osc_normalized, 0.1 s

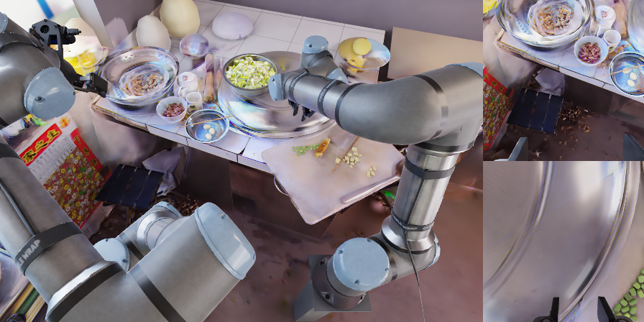R 600 -250 111, 0 0 -100, -73 -69 0, 40. L 372 376 435, 47 0 -88, 1 -100 0, 88. Camera -193 -28 940, 57 1 -82, 0 -100 -1

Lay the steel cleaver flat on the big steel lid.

[-0.067, -0.103, -0.010, -0.004, -0.001, 0.039, 0.09, 0.000, 0.000, 0.000, 0.000, 0.000, 0.000, -1.00]
